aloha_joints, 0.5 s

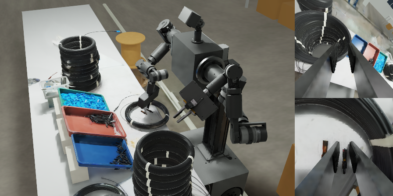R joints 146 -104 5 86 56 -117 -26, 253 -144 19, 2 -31 -95, -86 -50 14, 17. L joints -18 16 108 113 -101 -129 109, 335 491 419, 77 -3 -64, 32 -84 43, 18. Camera 830 1476 1274, -28 -78 -56, -94 34 0
[-0.317, 0.282, 1.893, 1.979, -1.759, -2.255, 1.907, 0.21, 2.544, -1.817, 0.080, 1.494, 0.980, -2.050, -0.446, 0.20]

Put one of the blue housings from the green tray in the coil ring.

[-0.317, 0.282, 1.893, 1.979, -1.759, -2.255, 1.907, 0.20, 2.653, -1.883, 0.248, 1.555, 1.101, -2.246, -0.383, 0.21]
